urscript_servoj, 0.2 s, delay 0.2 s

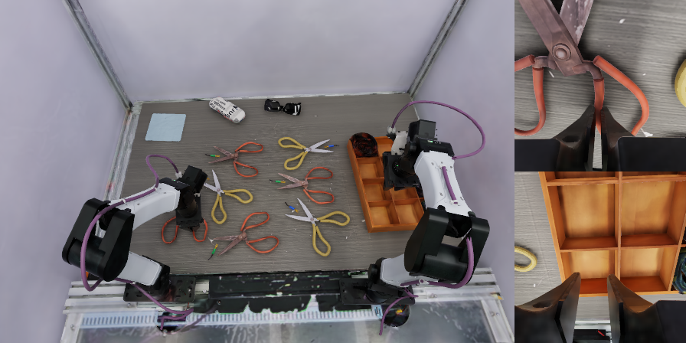R joints -14 82 64 -52 -5 -14, 277 -366 129, 34 0 -94, 1 -100 0, 25. L joints -22 83 37 -37 -8 -29, 190 235 15, 17 8 -98, 14 -99 -6, 7. Camera -169 -4 955, 51 3 -86, 2 -100 -3
servoj([-0.2519, 1.4307, 1.1089, -0.9142, -0.0859, -0.2402]) # right
rq_move(185) # right
servoj([-0.3798, 1.4431, 0.6526, -0.6461, -0.1449, -0.5045]) # left
rq_move(235) # left

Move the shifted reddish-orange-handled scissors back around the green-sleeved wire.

rq_move(187) # right
servoj([-0.3861, 1.3820, 0.6919, -0.7317, -0.1532, -0.5129]) # left
rq_move(196) # left
